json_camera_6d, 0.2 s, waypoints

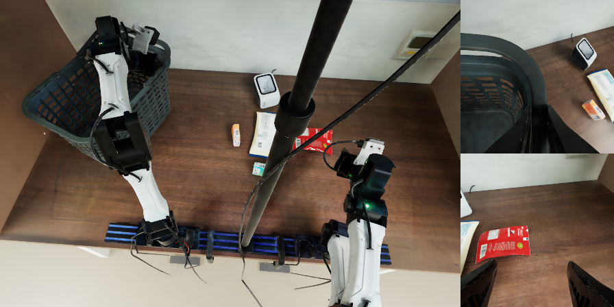R 377 3 827, 26 -54 80, 96 26 -13, 65. L -222 -286 870, 46 -22 86, 86 34 -38, 16. Camera 913, 1 -50 -87
{"right": {"position": [0.377, 0.003, 0.827], "rotation": [0.137, -0.800, -0.584, 0.956, 0.262, -0.134], "gripper": 0.065}, "left": {"position": [-0.222, -0.286, 0.870], "rotation": [0.209, -0.914, -0.348, 0.861, 0.340, -0.378], "gripper": 0.016}}

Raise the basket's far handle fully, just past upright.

{"right": {"position": [0.378, 0.003, 0.827], "rotation": [0.136, -0.800, -0.585, 0.952, 0.268, -0.145], "gripper": 0.065}, "left": {"position": [-0.223, -0.289, 0.845], "rotation": [0.214, -0.856, -0.471, 0.840, 0.407, -0.359], "gripper": 0.009}}
